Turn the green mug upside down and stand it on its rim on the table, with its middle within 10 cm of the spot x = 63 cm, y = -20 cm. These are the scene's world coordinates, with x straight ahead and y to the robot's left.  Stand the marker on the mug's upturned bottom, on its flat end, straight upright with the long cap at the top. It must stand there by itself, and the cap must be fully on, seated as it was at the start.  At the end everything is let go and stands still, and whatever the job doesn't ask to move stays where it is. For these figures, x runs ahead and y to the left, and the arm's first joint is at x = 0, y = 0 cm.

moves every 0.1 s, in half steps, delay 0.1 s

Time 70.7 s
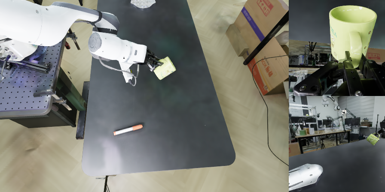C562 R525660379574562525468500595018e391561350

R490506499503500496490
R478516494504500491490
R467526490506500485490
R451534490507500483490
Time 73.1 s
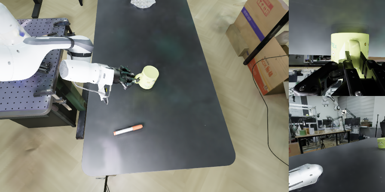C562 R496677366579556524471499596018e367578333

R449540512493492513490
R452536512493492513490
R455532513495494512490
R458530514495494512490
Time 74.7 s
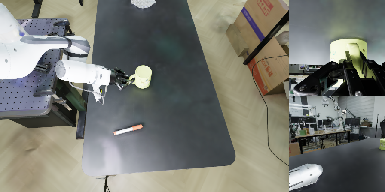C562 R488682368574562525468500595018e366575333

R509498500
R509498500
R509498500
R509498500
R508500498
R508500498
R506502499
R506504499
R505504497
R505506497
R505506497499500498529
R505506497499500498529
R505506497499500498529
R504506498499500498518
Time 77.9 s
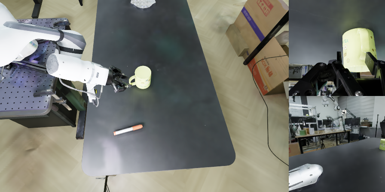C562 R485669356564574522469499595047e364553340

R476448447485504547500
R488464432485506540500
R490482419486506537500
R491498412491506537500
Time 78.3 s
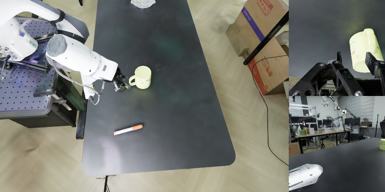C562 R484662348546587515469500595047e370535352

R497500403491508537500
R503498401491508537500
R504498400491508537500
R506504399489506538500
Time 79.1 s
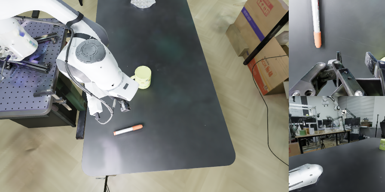C562 R484663323515599505472499596047e383537359

R509556416490504535500
R507546434491504525500
R507540442491504521500
R502532444491504521500
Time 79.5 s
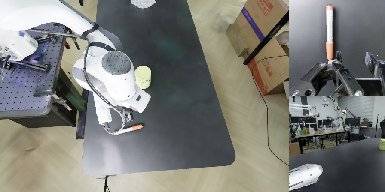C562 R486669315500600502472498596047e391545358

R496526447491506521500
R497522449492506518500
R498520455493504515500
R496518459493504513500
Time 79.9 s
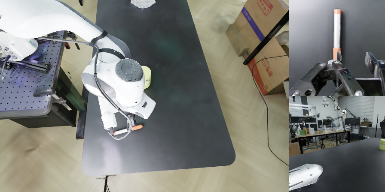C562 R486672311492600500473498596047e396552358

R495516462493504513500
R492516461493504513500
R492514461493504515500
R492512465493502513500
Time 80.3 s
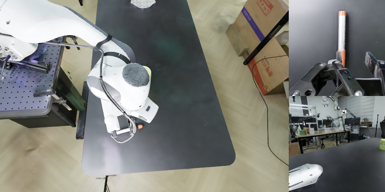C562 R487674308488599498474498596047e399557358

R494510472494502510500
R494508476495502507500
R490504478494502506500
R488502477494502506500
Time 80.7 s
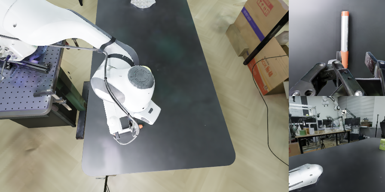C562 R488675307486599498474498597047e400560359

R486502478494502506500
R489502483496504505500
R494502489
R498502496
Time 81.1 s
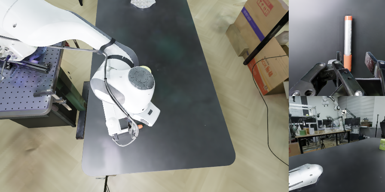C562 R486675304484599496475500597047e400560359

hold
hold
hold
hold
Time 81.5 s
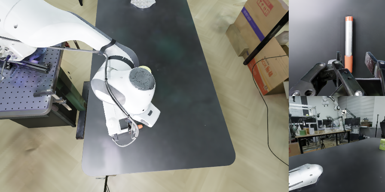C562 R486676304483599495475500597047e400561358

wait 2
R497506499
R495514498
R489534497500498500500
R485550497
R486560496502496499494
R491562496501496497494
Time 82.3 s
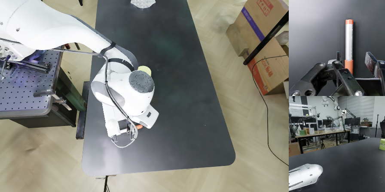C562 R484679304482598495475500597047e401563358

R495554496500496496494
R500536496502496495500
R503526496502498495500
R504520495
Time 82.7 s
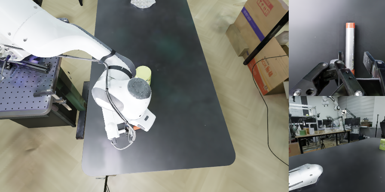C562 R482687304481598496475499597041e401566357

R506520494499498494500
R506522494499498494500
R505524497
R505526497
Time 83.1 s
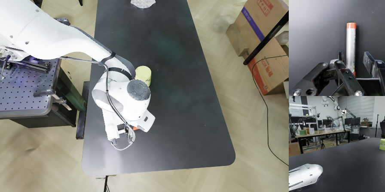C562 R482689304481598495474500597041e401567357

R505520497
R507514496
R507510496
R509506495
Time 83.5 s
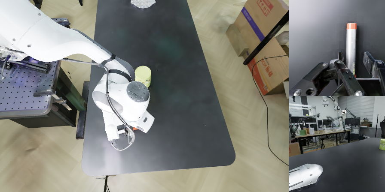C562 R481692304481598496474499597041e401569357

R509506495
R509506495
R505506497
R504504498
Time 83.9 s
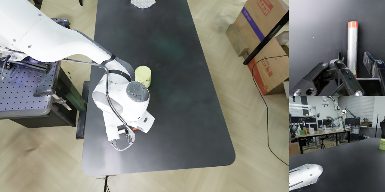C562 R482692303483598495474500597041e401569357

hold
hold
hold
hold
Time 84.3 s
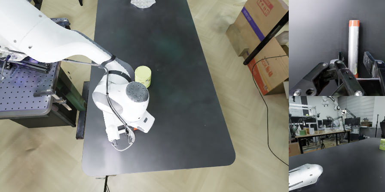C562 R482693303483598495474501597041e401569357

R497498499502500499460
R498500501502500499460
R498500501502500499462
R499500503503498501478
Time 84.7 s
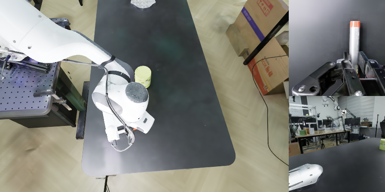C562 R482693303484598495474501597016e401569356

R500500504503498501485
R501500506503498501485
R501500506503498501485
R500500504
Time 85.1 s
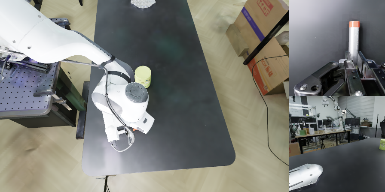C562 R482693303484599495474501597016e401569356

hold
hold
hold
R498488501
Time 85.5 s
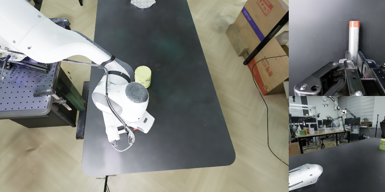C562 R482693303484599495473500596016e401569356

R500478500
R502450504503500496490
R502426508503498494490
R502394520511494487490
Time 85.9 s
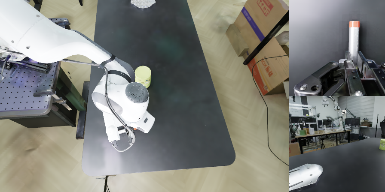C562 R483691303485599496473500596016e400568356

R495374532517490481490
R489364551527484474490
R484362563531482469490
R483368569533480464490
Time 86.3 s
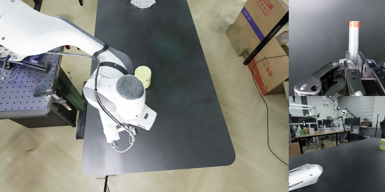C562 R488672305498600506465494594016e393558353

R485376572532482462490
R486390578532482462490
R489404584532482462490
R495430596532482462490
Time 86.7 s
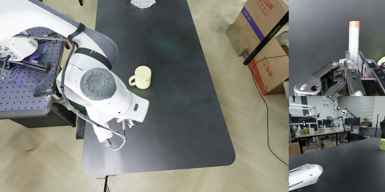C562 R489655311514597521455487588016e382548350

R501452606532482462490
R506480615531482465490e449476489
R509496621531484465490e458492486
R508508598522490474490
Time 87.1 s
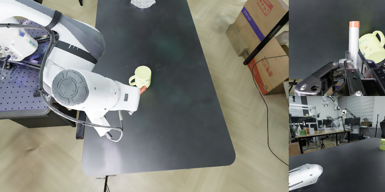C562 R491645325530586541440484578016e372544346

R511512599525490475490
R513512602526490472490
R512510589523492476490
R512512594527492474490
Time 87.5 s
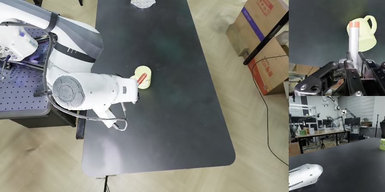C562 R494645337537577552432484572016e368547343

R513512600531490469490
R511510583526492477490
R512512585529492473490
R513512591532490471490
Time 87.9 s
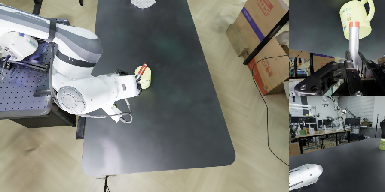C562 R496645346542565563425486565016e365554339

R515510599536486466490
R514512604539484463490
R513510602540484465490
R511506592539486467490
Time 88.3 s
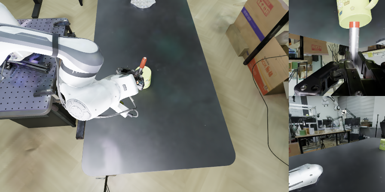C562 R499646356546551573418492557016e364563335

R513502577534488475490
R511500567530490479490
R511498558525492484490
R509496554523492488490
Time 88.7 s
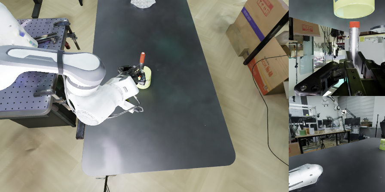C562 R500647364546532582413498550016e363577332

R507496551519492489490
R507498551519492492490
R507500551517494493490
R509502554517494493490e527512508
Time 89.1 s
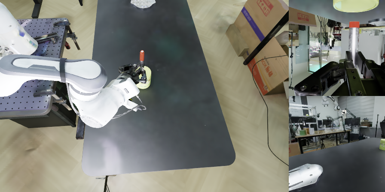C562 R501646367545524586412501547016e363582332

R510504552516494496490e530502509
R507506546512494500490
R506512540506496503490
R504512537504496507490
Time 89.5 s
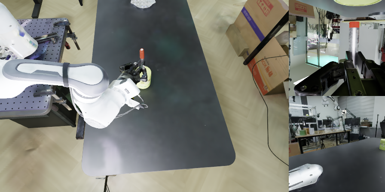C562 R502645369545518587411503546016e364584332

R500512534504498507490
R499512535504498507490
R498514530501496506490
R496510523500498504490
